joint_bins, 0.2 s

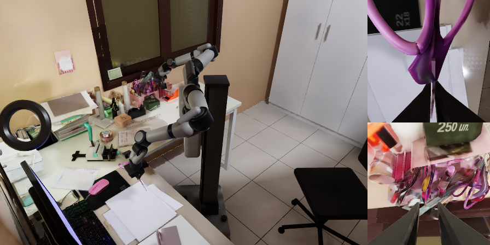R joints -88 121 -95 -117 -52 -12 -46, 259 -557 212, 29 -55 -78, 91 42 4, 25. L joints -81 93 -91 -122 30 41 -48, 318 338 122, 2 -13 -99, -83 -55 6, 5. Torso joints 530. Base. Camera 127 1309 1111, -3 -82 -56, -100 4 0

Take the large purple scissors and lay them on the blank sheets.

132 122 126 134 127 137 129 75 130 130 127 134 123 127 128 4 128 128 128 128
